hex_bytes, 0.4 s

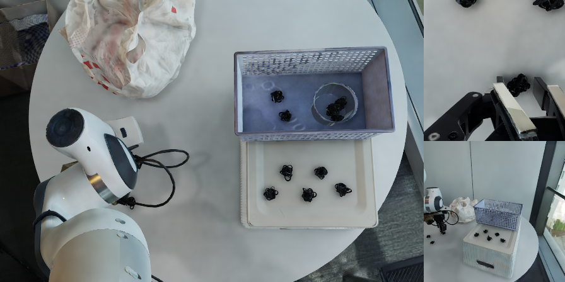R -282 918 140, 1 100 0, -91 1 41, 40. Camera 933, -7 98 19, 100 7 0

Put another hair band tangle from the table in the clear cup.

80B8028057F68077E8FFF
